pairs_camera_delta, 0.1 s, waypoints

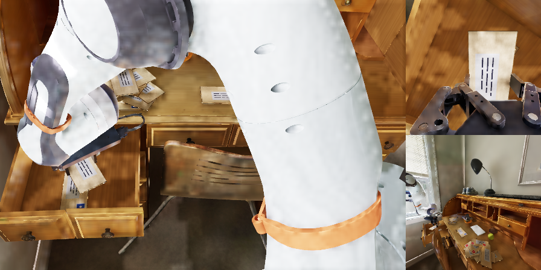R -313 78 889, -12 63 77, -81 39 -44, 69. Camera 713, 11 -64 -76

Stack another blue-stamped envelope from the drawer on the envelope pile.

position x=+16 y=-35 z=-58 rotation rx=-0.6 ry=-0.2 rz=-0.2 grip=-29
